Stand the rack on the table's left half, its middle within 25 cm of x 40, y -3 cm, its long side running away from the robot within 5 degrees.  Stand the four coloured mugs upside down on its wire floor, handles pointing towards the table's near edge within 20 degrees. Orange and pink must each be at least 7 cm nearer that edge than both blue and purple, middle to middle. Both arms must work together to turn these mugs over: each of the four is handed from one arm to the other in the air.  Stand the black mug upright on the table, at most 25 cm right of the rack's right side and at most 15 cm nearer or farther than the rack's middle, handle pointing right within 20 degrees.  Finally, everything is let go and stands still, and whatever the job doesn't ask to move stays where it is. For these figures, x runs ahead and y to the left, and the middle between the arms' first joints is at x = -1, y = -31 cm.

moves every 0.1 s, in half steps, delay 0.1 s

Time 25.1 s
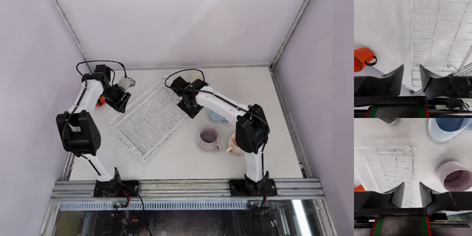C559 R507707382510590542572523434045 L423707389526593526574498433046

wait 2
R499508497500502500500 L499508497
R498516495 L498516499499502502500
R494534495 L498534499
R488540496500504500500 L499540502501504503500
R484538501 L498544504
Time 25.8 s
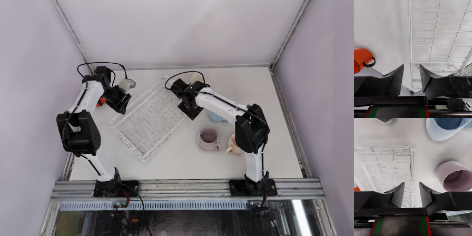C559 R507711381511591541571521433045 L423711388526593524573497432046

R484534505 L497538505
R487528507 L497530510
R490520506 L497524510
R492518507 L497522510
R492516507 L498520508
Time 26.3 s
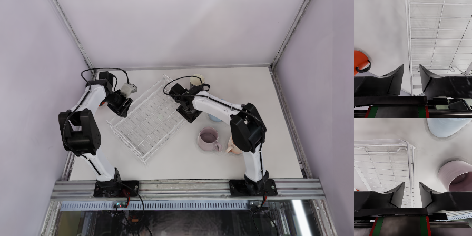C559 R505717381511591541570522432045 L423717388526593524573497431046

R493514505 L497516505
R494514504 L498516504
R494514504 L498516504
R495510502 L498512504
R495506502 L498508504
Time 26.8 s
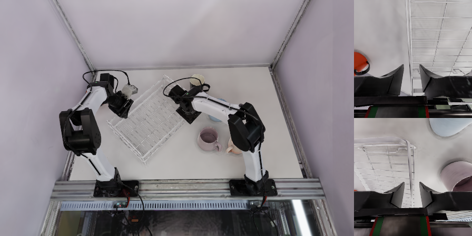C559 R505720382511590541570522432045 L423720389526593525573498431046

L499504502
L497504501
L498504499
hold
hold
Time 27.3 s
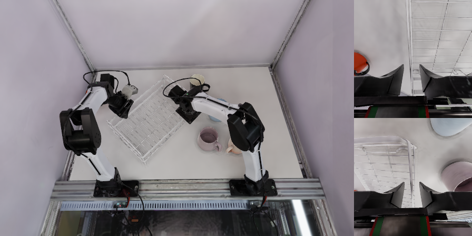C559 R504720382511590541570522432045 L423720389526593525573498431046

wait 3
R500500500500500500460 L498500499500500500460
R500500500500500500460 L498500499500500500460
R500500500500500500466 L498500499500500500466
R500498500502500501495
hold
